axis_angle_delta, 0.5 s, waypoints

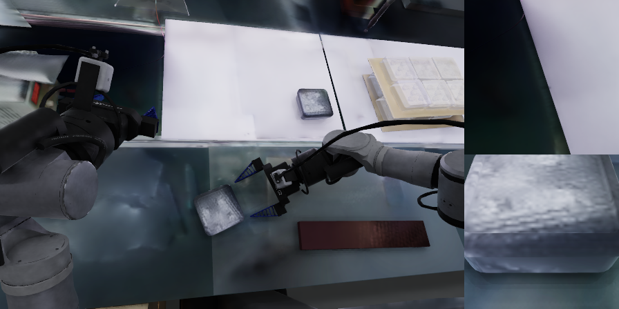R 279 41 17, -32 85 -41, 93 36 0, 103. L 442 327 226, 81 -19 -56, -24 -97 -1, 103. Camera 144 204 696, 36 -18 -92, -6 -98 17

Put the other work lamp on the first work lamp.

right position: -1.2 2.8 -1.1; rotation: 0.17 0.43 -0.89 0.4
